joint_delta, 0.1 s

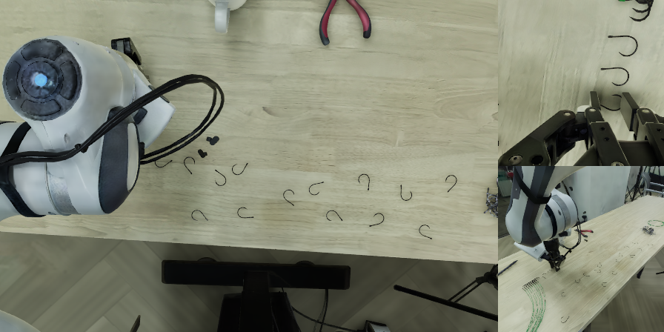R joints 31 57 -18 -89 24 143 83, 657 173 14, 0 0 -100, 99 14 0, 28. Camera 645 -10 751, -15 2 -99, 1 -100 -2

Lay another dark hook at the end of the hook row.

R502494499493500501500526
